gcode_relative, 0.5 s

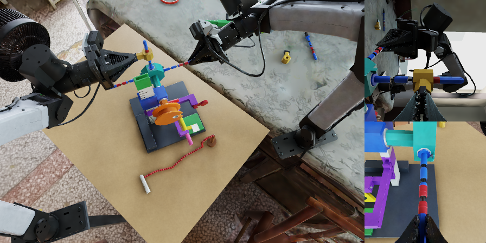R 293 -129 166, -2 87 -50, 100 4 2, 7. L 291 35 251, 5 -100 1, 0 1 100, 5. Camera -83 15 709, 36 -10 -93, -32 -95 -2

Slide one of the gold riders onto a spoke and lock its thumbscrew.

T1 G91 G1 X0.0 Y0.0 Z0.0 A0.0 B0.0 C0.0 S4.6
T2 G91 G1 X0.3 Y-0.8 Z-0.2 A0.0 B0.0 C0.0 S2.3
